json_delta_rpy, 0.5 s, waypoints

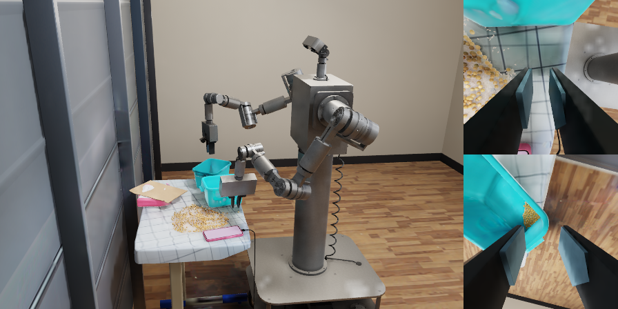R 462 -359 148, -2 10 -99, 23 -97 -10, 37. L 376 75 50, 6 -29 -96, -99 -16 -2, 17. Camera 553 1716 885, -9 -93 -34, -100 10 0

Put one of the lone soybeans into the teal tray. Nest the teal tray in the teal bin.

{"right": {"position": {"x": 2.0, "y": -5.0, "z": 0.0}, "rotation": {"roll": 0.2, "pitch": -0.2, "yaw": -0.1}}, "left": {"position": {"x": -10.9, "y": -7.2, "z": -26.4}, "rotation": {"roll": -0.2, "pitch": 0.4, "yaw": -0.2}, "grip": 0.19}}
